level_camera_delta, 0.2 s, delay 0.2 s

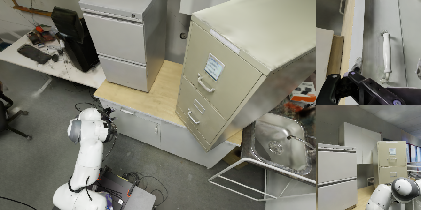R -340 1166 695, 87 25 43, -12 94 -31, 87. Camera 1113, 0 83 56, 100 0 0

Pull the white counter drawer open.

R501502501500500500496
